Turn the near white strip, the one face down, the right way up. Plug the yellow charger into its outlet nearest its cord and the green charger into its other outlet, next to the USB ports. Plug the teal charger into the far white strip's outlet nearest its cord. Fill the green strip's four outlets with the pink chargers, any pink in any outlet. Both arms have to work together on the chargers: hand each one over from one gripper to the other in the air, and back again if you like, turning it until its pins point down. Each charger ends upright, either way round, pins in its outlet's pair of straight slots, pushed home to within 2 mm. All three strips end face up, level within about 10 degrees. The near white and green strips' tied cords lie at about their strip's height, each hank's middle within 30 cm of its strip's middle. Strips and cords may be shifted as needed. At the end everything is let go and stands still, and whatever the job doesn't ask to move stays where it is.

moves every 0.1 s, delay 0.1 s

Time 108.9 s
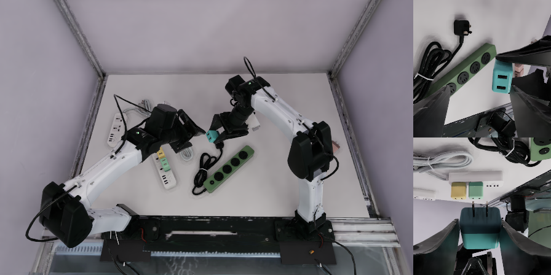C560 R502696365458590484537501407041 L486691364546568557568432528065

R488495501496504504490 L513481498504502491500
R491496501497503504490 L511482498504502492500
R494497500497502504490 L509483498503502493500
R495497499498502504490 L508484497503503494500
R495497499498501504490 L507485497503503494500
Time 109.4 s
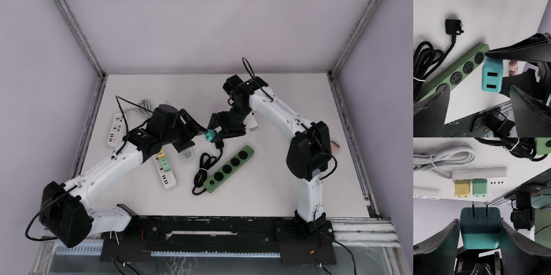C560 R500696366457589485533500406041 L488690364548566558565429527065

R496497499498501503490 L507485497503503495500
R497498498498501503490 L507486497503503495500
R498499498 L505490498502502496500
L504494499
R501501498 L501497500
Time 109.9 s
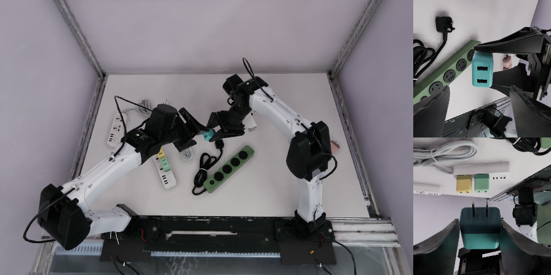C560 R498695366454587484532500405041 L489686364552562558562426524065

R502502498
R502501498
R502500499
R501498500
R501498500
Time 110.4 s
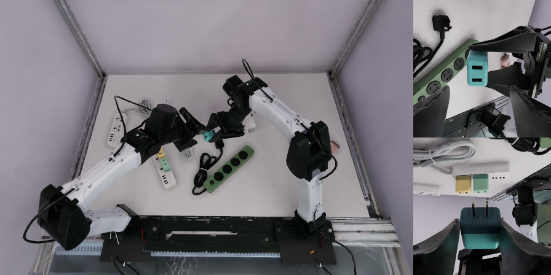C560 R498695365454587483532499405041 L490686364553562558562425524065

R501498500
R501498500
R501498500
R501498500
R501498500
R501498500
R501498500
R501498500
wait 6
L502501506502501499500
L504502511504502498500
L509507513504502498500
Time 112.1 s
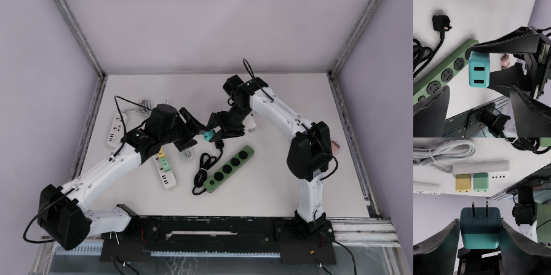C560 R498695365453587484532499405041 L490686364553562558562425523065

L513512513503501498500
L512516511
L512519508500501500493
L511518506500500500493
L512518505500501500495
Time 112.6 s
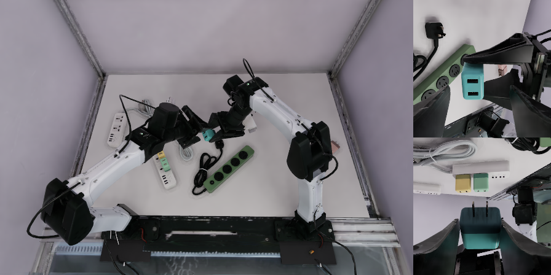C560 R498695365454587484532499405041 L493687367555559560560423521061

L510517504
L508518504499500501489
L508517503499499501489
L508519502498500501492
L507519502
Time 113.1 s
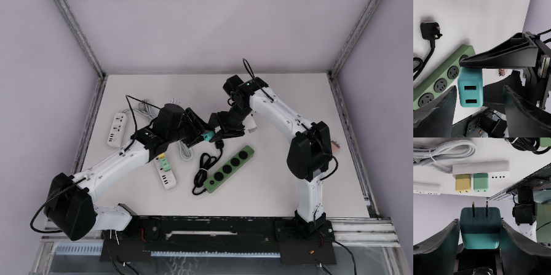C560 R498695365454587484532499405041 L496689368556558559561423519049

L504517503
L503515502
L502512502
L502512502
L502513501
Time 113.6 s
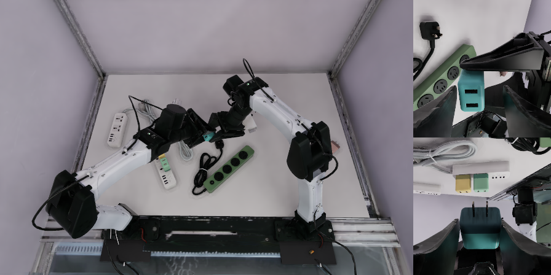C560 R499695365454587484532499405041 L497690368556559559561423520048

L502512501
L501508500
hold
L500498501
L500498501
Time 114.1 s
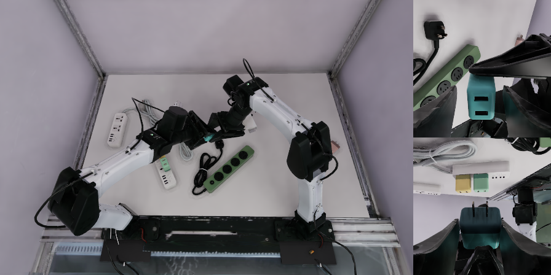C560 R499695365454587484532499405041 L497694368555560558561424521048

hold
hold
L500499500500500501460
L500499500500500501460
L500499500500500501463
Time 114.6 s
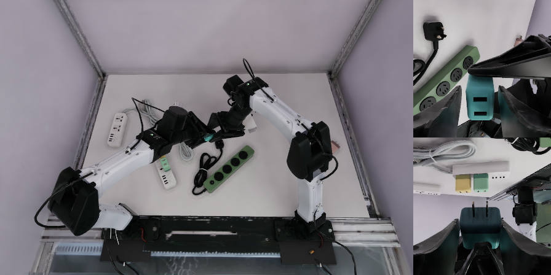C560 R498695365454587484532499405041 L497693368555560558561424521032

L499500499500500501475
L499500499500500501475
L499500499500500501475
R500500501500500500526
R500500500500500500526
R500500500500499500525
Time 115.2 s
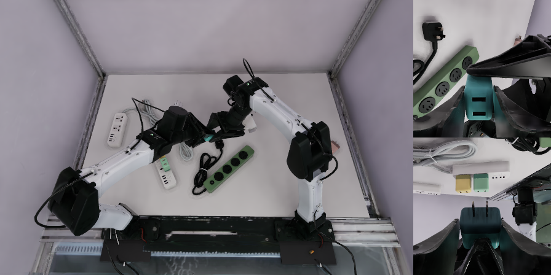C560 R498695365454587484532500405052 L497694368555560558561424521026

L500498500
L501496501
L501496501
L501496501
R510491504 L501496501
R520483508 L501496501
R528478510503494499500 L488497508500502502490
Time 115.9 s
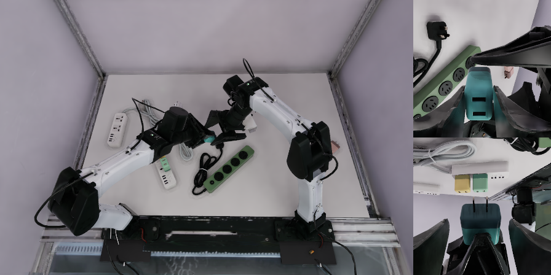C560 R499694365454587484533500405066 L497694368554561558562425522026

R532479510505488499500 L474499514500503505490
R526487504504485498500 L471500515500503506490
R528500497503482496500 L464504516498504508490
R532509493504480495500 L464508512497506510490
R529510493504482495500 L470509509496507509490
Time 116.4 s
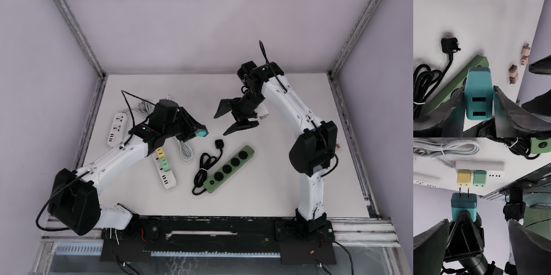C560 R510686370455588486543507410066 L488693374550563560566428520026

R532510495505481496500 L467511510496507510490
R535511495506480496500 L466513509495508510490
R531510495506481497500 L470512508495508509490
R533512494506480496500 L466511510495507509490
R536513492506479496500 L465511509495508510490
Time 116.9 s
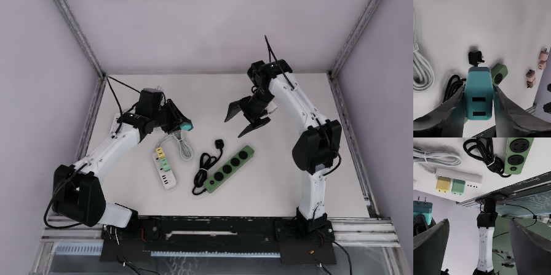C560 R521688369461591484560512421066 L474694381545569557575436518026

R532512491505481496500 L470510507495508508490
R535510491506480497500 L466511508495507509490
R537508491508479497500 L465512508495508509490
R533505491508481498500 L470511506495507508490
R535504492509481498500 L467511508495507508490
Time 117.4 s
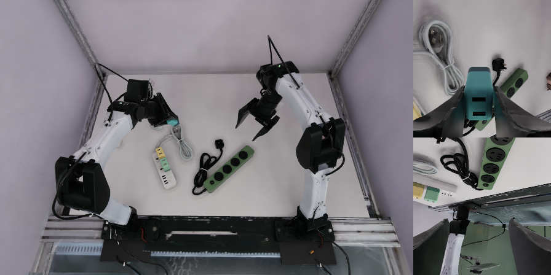C560 R532694368468593481576514437066 L461695387539575554583446515026

R536504494510479498500 L465511508494507508490
R531504495509481498500 L470510507494507507490
R533506496510480498500 L466510508494506508490
R535507496511479498500 L465511507494507508490
R531506496510481498500 L470511505494506507490
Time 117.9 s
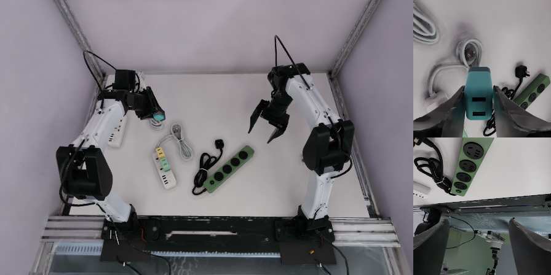C560 R544696366473595483588517455066 L448696394533579551589456511026

R534505498511481498500 L465511508494506507490
R535506498511479497500 L463513507494506508490
R531507498510481498500 L468511506494505507490
R534507498510480497500 L465512507494505508490
R535508499511479497500 L463512507494505509490
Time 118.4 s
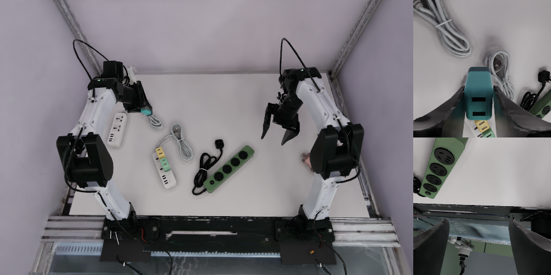C560 R556699364478596486595518475066 L435697400527583549594465506026

R531507499510481498500 L466511507494505508490
R534507499510480498500 L462513507494504509490
R535507499511479497500 L459514506493504509490
R531507499510481497500 L465513505493504508490
R533507499510480497500 L462514506493504509490
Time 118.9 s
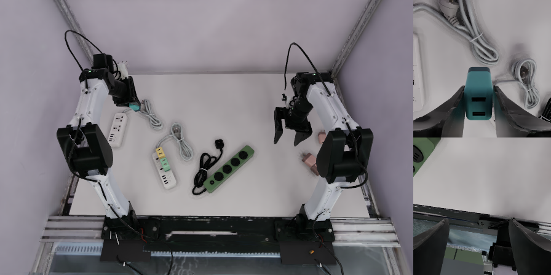C560 R568702363482598490598518497066 L422698407520586547597476501026

R534507501511479497500 L461516505493504510490
R531508501509481498500 L466515504493504508490
R535509500510479497500 L464521504493504510490
R538509501511477497500 L462526504492504511490
R530507500510481497500 L472524500493503509490
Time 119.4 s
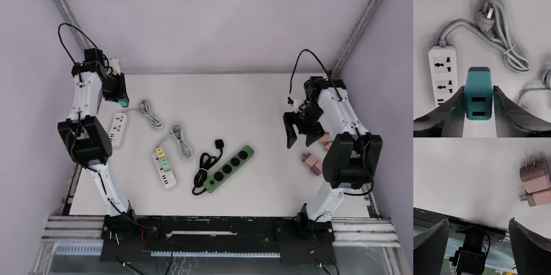C560 R580705362484599496597516519066 L409700414512588546599488497026

R531507502511480497500 L477533499493503509490
R530509503511479497500 L482540496493503510490
R525509502509481497500 L486538497495503509490
R526513502509480497500 L490534496495502506490
R523515503510480497500 L494524497496501503490
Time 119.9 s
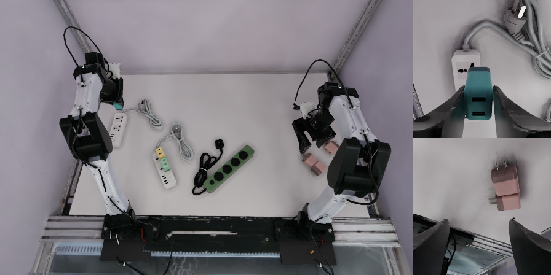C560 R590708361486599502591512540066 L402709415503591542600500492026

R520515503510481497500 L496515498497500501490
R514514504509483497500 L498514497497499500490
R509513507509486497500 L499514496496499500490
R505513507508488498500 L499514496496499499490
R504512506507490498500 L500514495496499499490
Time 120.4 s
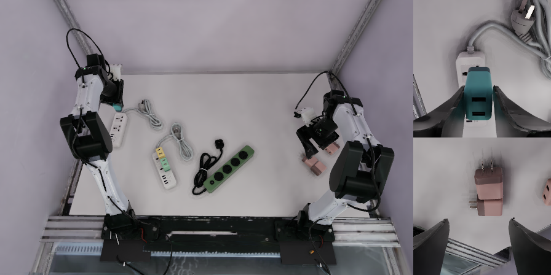C560 R596713360487599506582507556066 L401710415501591542600502491026

R503510506506492498500 L500511496497499499490
R502509505506493499500 L500506496
R502509505506493499500
R502508504505494499500
R501505504504495499500 L499498500
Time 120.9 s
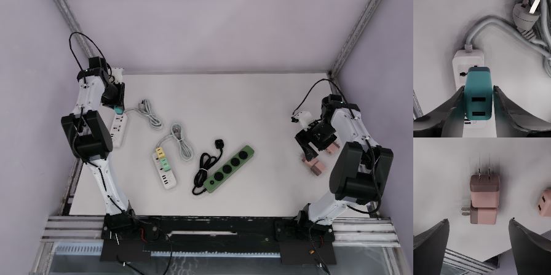C560 R596718360488599508577504564066 L401714414502592539600502491026

R501503504504497500500
R500501503503498500500
hold
hold
hold
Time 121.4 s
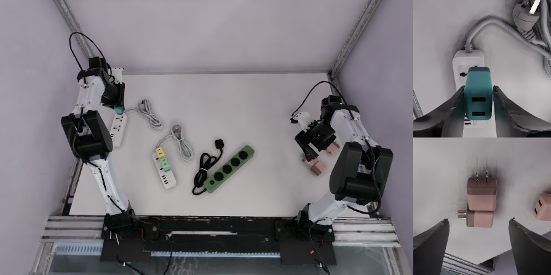C560 R597718361488599510575503566066 L401714414502592539600502491026

hold
L499498500
hold
hold
hold
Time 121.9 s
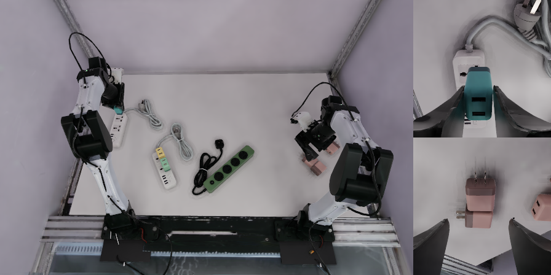C560 R597718362488599511574501567066 L401714414502592539600501492026

hold
hold
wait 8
R502513502501501500500 L498502498499499499490
R503523505502502499500 L496505496
R503524506503502499500 L495506496
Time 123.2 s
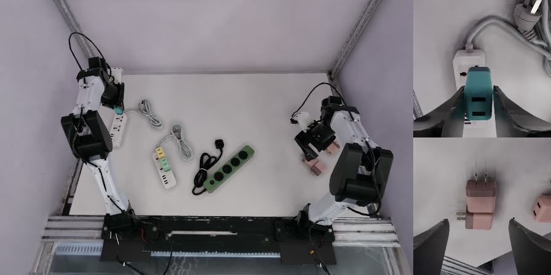C560 R597720361488599511575501567066 L401714414502592539600501492026

R502524508503502499500 L495508495499498498490
R502522509503502499500 L496507495
R502523507 L498506496
R502518506 L500503498
R501516504499502500500 L501499499
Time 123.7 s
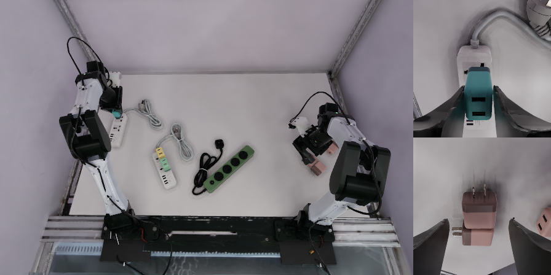C560 R597727362488598514575499567066 L398718412502593536600500495026

R501514503 L502496501
R500515500498502500500 L502497500502500499490
R500516497497502501500 L502496499
R500515497497502501500 L502495499
R500515498497502501500 L502495499503500499490
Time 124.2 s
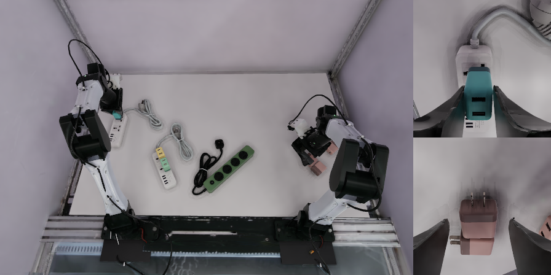C560 R597730362488598514575499566066 L398720411502593536600500495026

R499512499497501500500 L502493499503500499490
R499510500 L502493499
R499507500 L501493500
R500506500 L501493500
R500507499 L502493500
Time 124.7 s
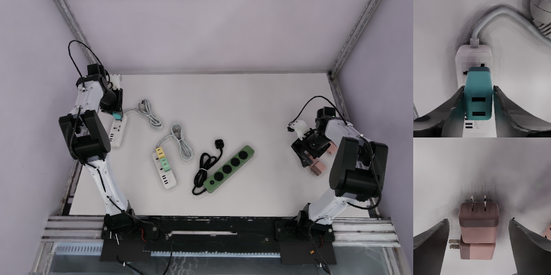C560 R597732361488598513575500566066 L398720411501593537600500495026

R500506499 L502494500
R500506499 L502494501
R501503499 L502497501
hold
hold
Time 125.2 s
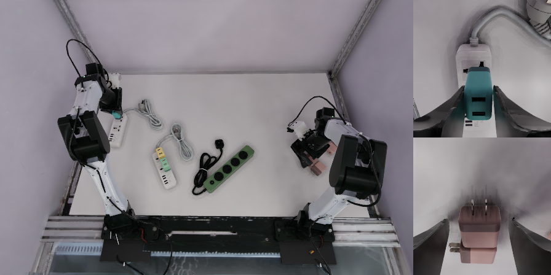C560 R597734361488599512575501566066 L398718411502592538600500495026

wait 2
L501501501
L503501501
L504501501
L505501501
L505502501
L505502501
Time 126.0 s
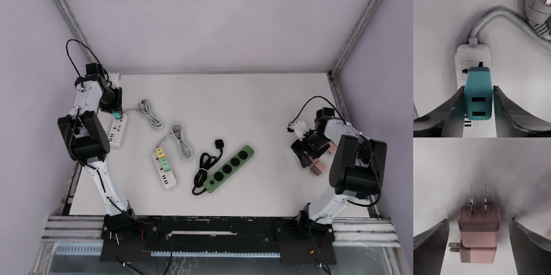C560 R597734361488599512576501565066 L398718411502592539600499496026

L504502501
L503501500
L503501500
L503501500
L503501500
L503501500
L502501500
L502501500
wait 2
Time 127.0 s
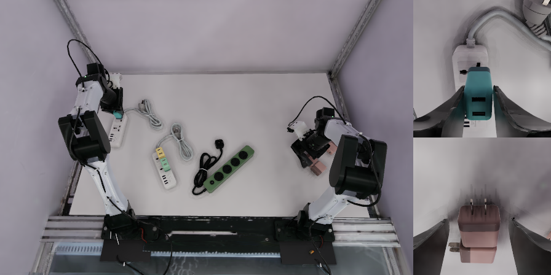C560 R597734361489599512576501565066 L399718411503592539600499495026

hold
hold
R500500500500500500460 L499502500499501501490
R500500501500500500460 L499504500
R500500501500500500460 L499507500498501501490
R500500501500500500460 L499508500
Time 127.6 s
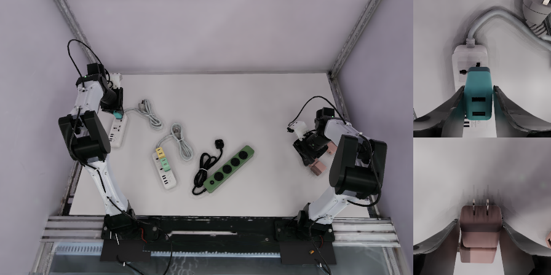C560 R597734361489599512576501565041 L399718411503592538600499495026

R500500501500500500460 L499510499497501500490
R500500501500500500460 L499513499497501500490
L499515499496501500490
L499517499496501500490
L499517499496501500490
L499516499496501500490
L499516499496501500490
L499516499496501500490
L499515499496501500490
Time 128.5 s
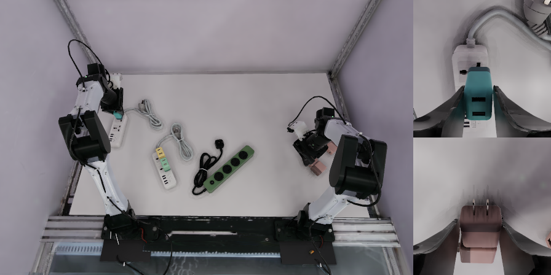C560 R597734361489599512576501565041 L399719411502593538600499495026

L500510499
L500503500
hold
hold
R500486500497507501490 L501505498
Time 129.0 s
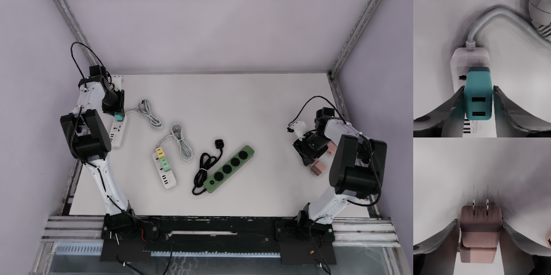C560 R597734361489599511576501565041 L399723411503593536600499495026

R500472500493514502490 L501510498501500500490
R499459500490520503490 L502516494498500500490
R498453496488524503490 L503521489496500499490
R491458488484525504490 L504527483492499498490
R486463482481526505490 L505534478489499498490
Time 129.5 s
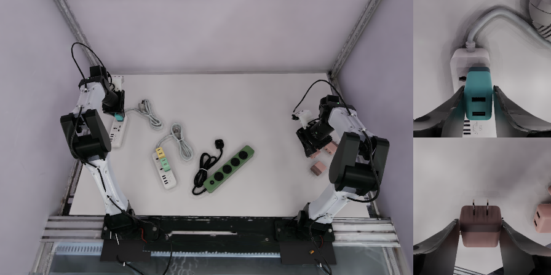C560 R598723366488599510585505553041 L399723411502593536600500494026

R478470481480527505490 L506538474487499497490
R473472482481527505490 L507539472485499497490
R463476484482527505490 L507539471485499496490
R456479487483526505490 L507540470484499496490
R450482489483527506490 L507540470484499496490
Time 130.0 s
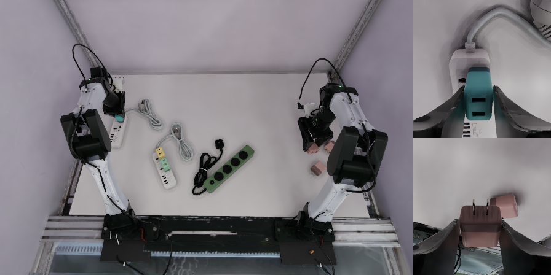C560 R592713364485599496596515523041 L399724411502593536600500494026

R449484490483527506490 L507540470484499496490
R461486491487521505490 L507540470484499496490
R475489491491515504490 L506531477488499497490
R487491491494509503490 L505525482491500498490
R492492492496505502490 L504520487493500498490
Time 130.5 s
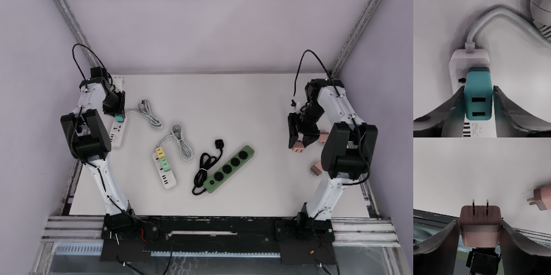C560 R579710364480597487598520498041 L399724411502593536600500494026

R493493494498503502490 L503516490495500498490
R494493495498502502490 L503514491496500499490
R495494496 L502511493497500499490
R496495497 L501509495498499499490
R497497498 L501506497499499499490
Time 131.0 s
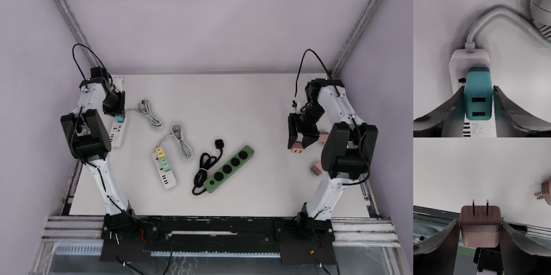C560 R578709362478596485597521493041 L399724411502593536600500494026

R498498499 L501504498500500500490
L501501500501500500490
L500499501502500500490
L500499502
hold
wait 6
